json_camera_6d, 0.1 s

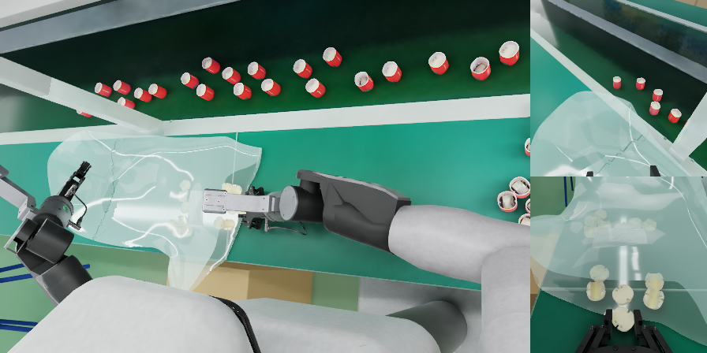R -46 70 1007, -43 9 90, 10 -98 15, 25. L -422 7 1017, -13 -39 91, 64 -73 -22, 70. Camera 866, -49 -18 -85
{"right": {"position": [-0.046, 0.070, 1.007], "rotation": [-0.897, -0.154, -0.414, 0.101, -0.984, 0.148], "gripper": 0.025}, "left": {"position": [-0.422, 0.007, 1.017], "rotation": [-0.753, -0.557, -0.351, 0.645, -0.731, -0.222], "gripper": 0.070}}

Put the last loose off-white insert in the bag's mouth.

{"right": {"position": [-0.068, 0.065, 1.017], "rotation": [-0.893, -0.150, -0.424, 0.096, -0.985, 0.144], "gripper": 0.014}, "left": {"position": [-0.422, 0.007, 1.017], "rotation": [-0.752, -0.558, -0.351, 0.645, -0.732, -0.221], "gripper": 0.070}}
